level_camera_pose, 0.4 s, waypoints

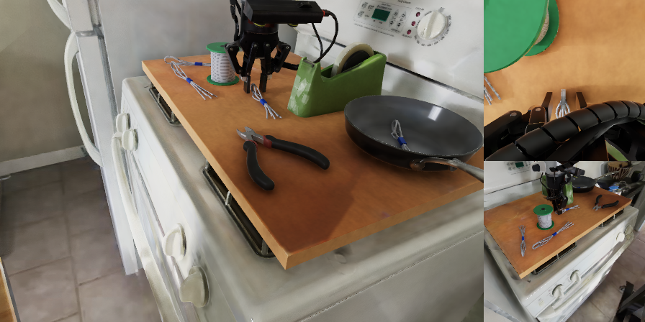R 40 255 667, -1 100 -1, 94 1 33, 33. Camera 336, 3 56 83, 100 -5 0
R510564417499600499594501533033

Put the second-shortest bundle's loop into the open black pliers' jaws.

R510564416499600498594501533020
